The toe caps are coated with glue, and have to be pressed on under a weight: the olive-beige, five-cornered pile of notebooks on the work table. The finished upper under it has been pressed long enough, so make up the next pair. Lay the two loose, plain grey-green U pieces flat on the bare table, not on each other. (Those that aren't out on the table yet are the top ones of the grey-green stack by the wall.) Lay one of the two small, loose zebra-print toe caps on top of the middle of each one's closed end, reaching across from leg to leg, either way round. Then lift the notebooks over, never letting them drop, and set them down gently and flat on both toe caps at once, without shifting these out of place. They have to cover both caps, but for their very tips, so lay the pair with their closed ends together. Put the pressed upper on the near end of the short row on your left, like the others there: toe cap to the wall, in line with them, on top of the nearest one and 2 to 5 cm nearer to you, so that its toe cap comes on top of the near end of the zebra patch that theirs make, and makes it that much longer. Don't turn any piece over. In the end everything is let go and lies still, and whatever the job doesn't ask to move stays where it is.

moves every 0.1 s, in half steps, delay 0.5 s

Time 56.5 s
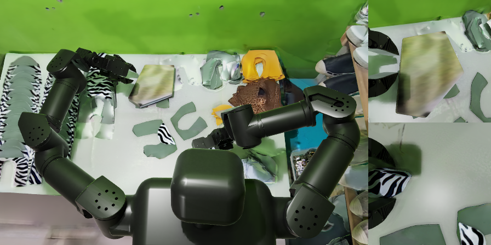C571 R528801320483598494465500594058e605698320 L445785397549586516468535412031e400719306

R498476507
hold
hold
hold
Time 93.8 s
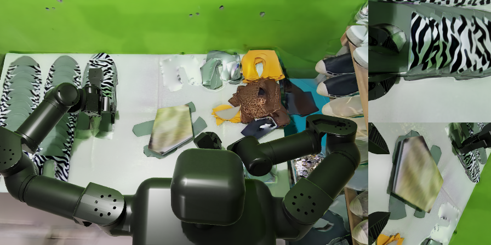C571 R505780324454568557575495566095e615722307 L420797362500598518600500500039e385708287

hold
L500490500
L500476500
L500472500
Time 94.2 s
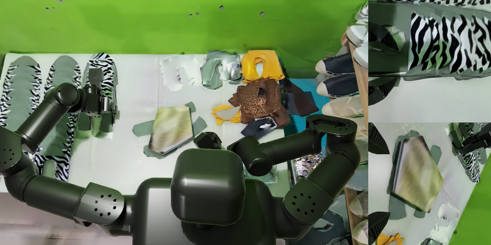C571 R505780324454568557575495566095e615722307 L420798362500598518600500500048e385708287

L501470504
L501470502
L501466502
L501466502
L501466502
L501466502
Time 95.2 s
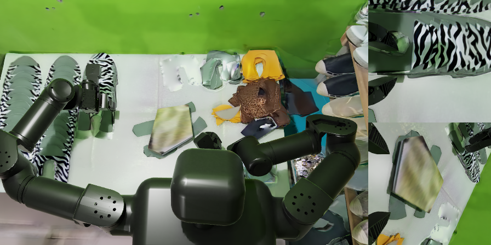C571 R505780324454568557575495566095e615722307 L420788362500599517600500500048e384705286

hold
hold
hold
hold
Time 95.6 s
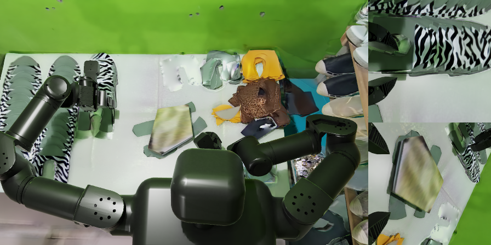C571 R505780324454568557575495566095e615722307 L420783362500598517600500500048e384704286

hold
hold
hold
hold
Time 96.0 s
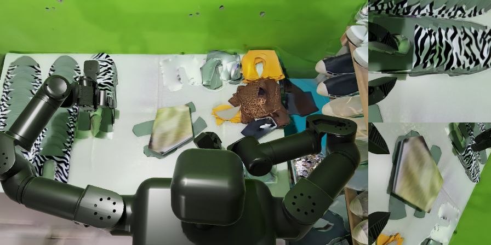C571 R505780324454568557575495566095e615722307 L420783362500598517600500500048e384704286

hold
hold
hold
hold
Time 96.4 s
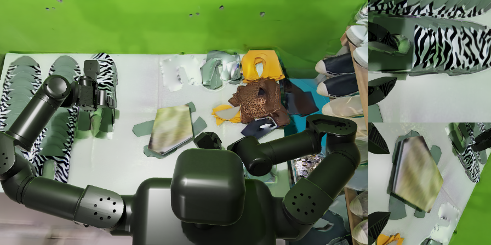C571 R505780324454568557575495566095e615722307 L420783362500598517600500500048e384704286

done
